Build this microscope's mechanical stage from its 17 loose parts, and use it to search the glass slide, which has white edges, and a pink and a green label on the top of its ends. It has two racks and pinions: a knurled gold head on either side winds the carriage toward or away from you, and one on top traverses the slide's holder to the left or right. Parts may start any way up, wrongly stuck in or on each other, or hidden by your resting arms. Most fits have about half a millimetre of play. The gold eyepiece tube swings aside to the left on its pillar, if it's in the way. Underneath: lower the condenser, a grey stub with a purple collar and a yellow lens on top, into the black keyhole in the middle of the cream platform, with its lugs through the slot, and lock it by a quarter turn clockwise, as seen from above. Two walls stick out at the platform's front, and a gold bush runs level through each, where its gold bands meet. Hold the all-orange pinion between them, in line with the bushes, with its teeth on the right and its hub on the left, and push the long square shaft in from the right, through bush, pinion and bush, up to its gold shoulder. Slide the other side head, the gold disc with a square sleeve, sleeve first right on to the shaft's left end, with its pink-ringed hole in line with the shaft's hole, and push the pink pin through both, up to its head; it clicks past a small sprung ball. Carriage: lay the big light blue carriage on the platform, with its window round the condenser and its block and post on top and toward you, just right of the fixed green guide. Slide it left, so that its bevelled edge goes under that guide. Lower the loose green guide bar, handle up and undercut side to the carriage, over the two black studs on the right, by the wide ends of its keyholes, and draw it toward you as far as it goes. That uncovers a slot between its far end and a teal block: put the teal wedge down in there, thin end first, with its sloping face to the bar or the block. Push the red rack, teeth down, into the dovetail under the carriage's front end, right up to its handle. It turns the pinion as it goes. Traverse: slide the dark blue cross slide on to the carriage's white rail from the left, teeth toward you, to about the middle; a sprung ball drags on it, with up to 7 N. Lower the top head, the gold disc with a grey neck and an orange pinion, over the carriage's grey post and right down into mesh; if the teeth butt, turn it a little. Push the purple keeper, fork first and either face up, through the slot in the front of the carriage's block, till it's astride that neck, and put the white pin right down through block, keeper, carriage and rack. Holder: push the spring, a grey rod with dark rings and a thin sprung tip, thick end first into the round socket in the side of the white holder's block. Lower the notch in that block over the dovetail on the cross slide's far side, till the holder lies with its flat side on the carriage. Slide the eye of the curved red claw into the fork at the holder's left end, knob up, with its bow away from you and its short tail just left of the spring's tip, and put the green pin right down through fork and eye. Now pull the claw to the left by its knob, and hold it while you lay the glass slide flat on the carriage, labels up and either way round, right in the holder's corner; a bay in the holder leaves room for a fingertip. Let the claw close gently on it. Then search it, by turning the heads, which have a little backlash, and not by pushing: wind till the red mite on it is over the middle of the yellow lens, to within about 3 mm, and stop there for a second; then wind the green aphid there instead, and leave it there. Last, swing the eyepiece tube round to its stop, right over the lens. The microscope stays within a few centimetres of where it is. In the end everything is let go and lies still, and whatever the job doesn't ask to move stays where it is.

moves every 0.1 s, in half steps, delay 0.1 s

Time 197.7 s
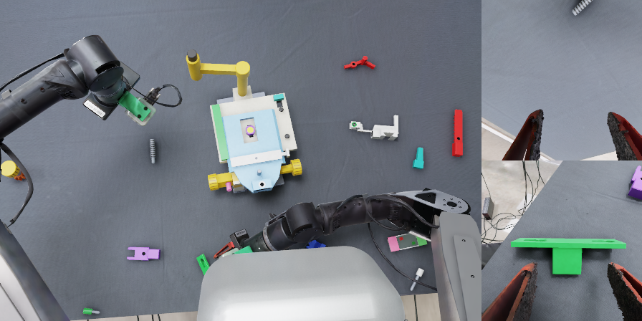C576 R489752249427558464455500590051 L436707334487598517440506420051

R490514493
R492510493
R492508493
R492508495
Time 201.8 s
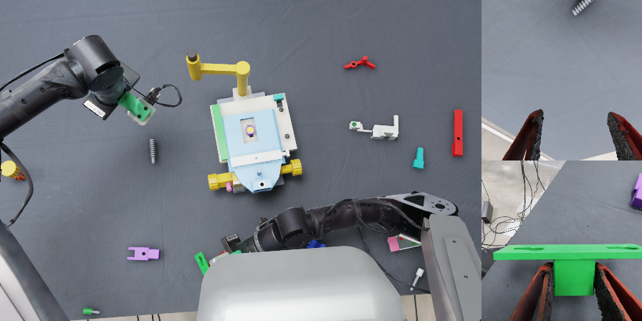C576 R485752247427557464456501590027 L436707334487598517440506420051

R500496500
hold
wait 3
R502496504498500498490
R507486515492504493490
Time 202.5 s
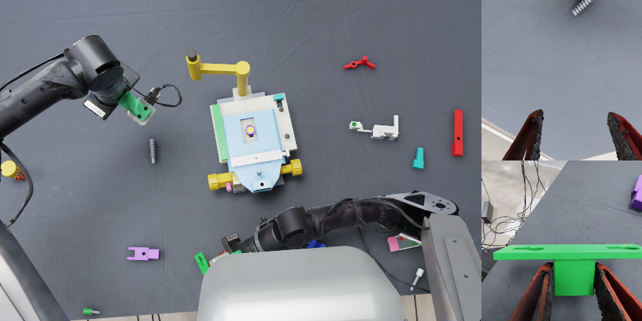C576 R485751247427558464456501590027 L436707334487598517440506420051

R512468531483510487490
R517452545475516482490
R520436558471520478490
R526422562468524474490
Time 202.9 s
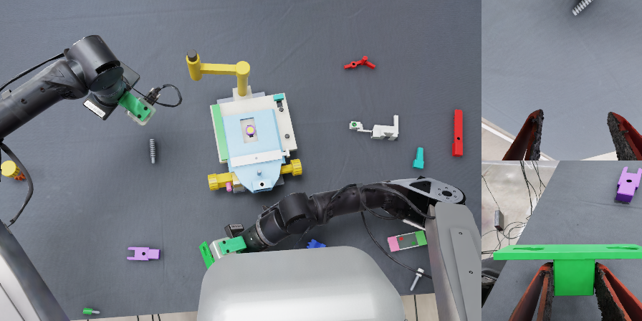C576 R487744252430559461465520592027 L436707334487598517440506420051

R528408564464528471490
R530396562462530469490
R530388556462530469490
R529382548464530469490
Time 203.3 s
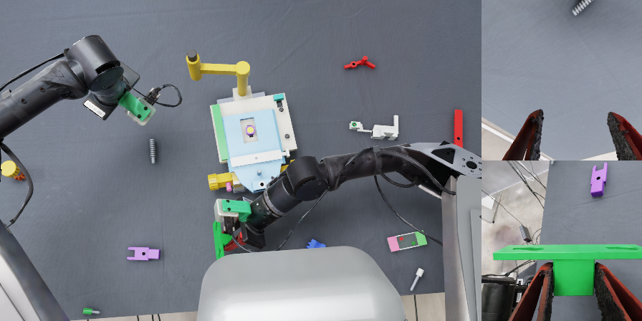C576 R493725263435562456492552585027 L436707334487598517440506420051

R527382540466530470490
R524388530468530474490
R523398520472526476490
R519414511477522480490
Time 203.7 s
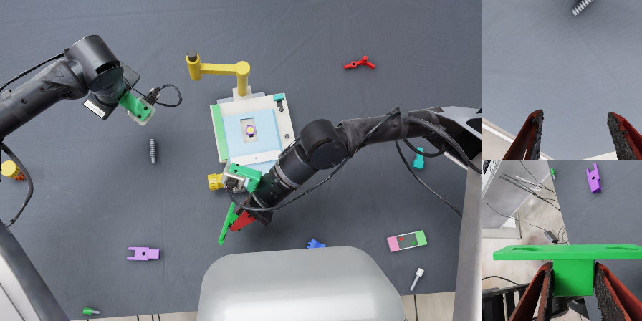C576 R498702269438563453522571567027 L436707334487598517440506420051

R513434509485516487490
R508460505490508493490
R504484502496504496490
hold
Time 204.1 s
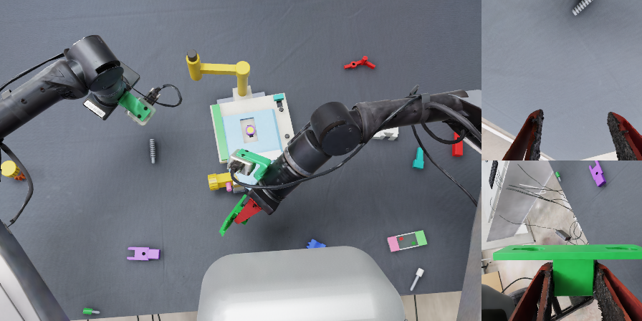C576 R500691271439564452535575556027 L436707334487598517440506420051

hold
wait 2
R498502506496504500490
R496506524484514495490
R497516548469528486490
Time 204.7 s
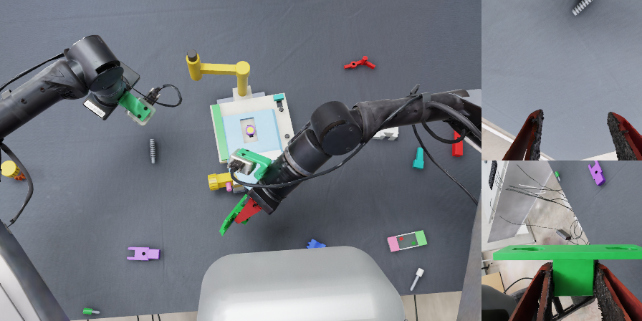C576 R500691271439563452537576554027 L436707334487598517440506420051

R497526576453542481490
R500536592441552478490
R509546607432560475490
R518554618424564475490
